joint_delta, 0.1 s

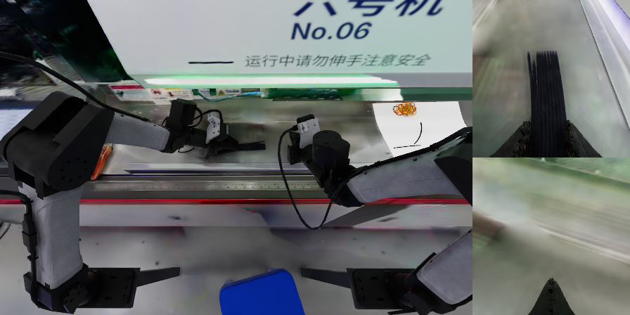R joints 32 112 35 51 13 2, 402 -156 43, 87 26 -41, 32 -94 7, 0. L joints -25 134 72 18 57 41, 384 24 12, 0 -93 -38, -100 1 -3, 24. Camera 55 12 560, 46 1 -89, 0 -100 -1

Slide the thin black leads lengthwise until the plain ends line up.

R502488497528497500500 L500500500500500500499
